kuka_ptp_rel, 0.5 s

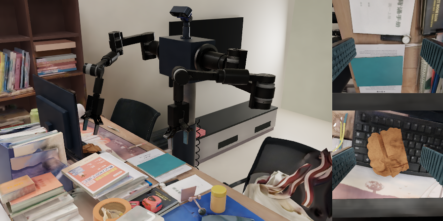R joints -7 87 -46 75 70 28, 642 -104 147, 30 6 -95, 30 -95 3, 81. L joints -4 14 -104 88 -94 58, 421 421 212, -1 0 -100, 100 6 -1, 82. Torso joints 270. Base. Head 0 49. Camera 1220 1454 863, -54 -77 -34, -82 58 0

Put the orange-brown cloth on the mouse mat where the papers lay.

R: PTP_REL {A1 -8.19, A2 3.34, A3 11.31, A4 2.24, A5 -7.97, A6 -16.63}
R: GRIP(84.4)
L: GRIP(84.0)
